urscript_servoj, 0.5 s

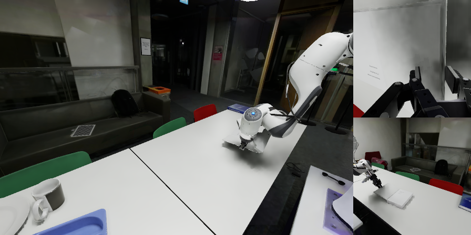R joints -16 18 14 -139 -79 143 63, 483 -95 81, 17 -54 -82, -4 83 -56, 37. Camera 225 757 589, 66 -64 -39, -68 -73 4
servoj([-0.2871, 0.3093, 0.2416, -2.4332, -1.3716, 2.5003, 1.0910])
rq_move(142)

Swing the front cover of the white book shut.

servoj([-0.5222, -0.0050, 0.1873, -2.5907, -0.5814, 2.8390, 0.1618])
rq_move(157)
